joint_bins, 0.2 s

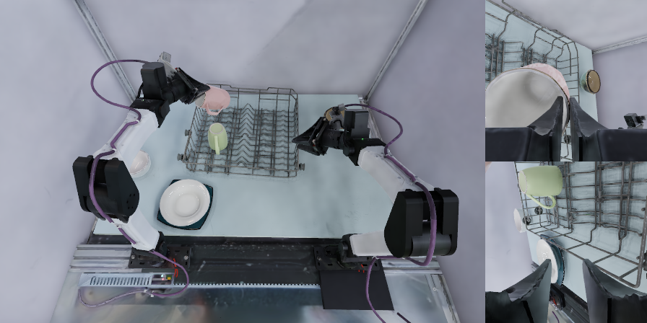R joints 3 82 53 -12 -39 46, 350 -162 190, 57 66 -50, -10 -55 -83, 30. L joints -6 99 85 -5 23 -49, 501 158 299, 82 -49 -30, -7 -60 80, 4. Camera -119 12 855, 51 2 -86, 1 -100 -2

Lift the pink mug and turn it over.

139 118 111 152 126 143 93 123 113 99 150 127 110 0
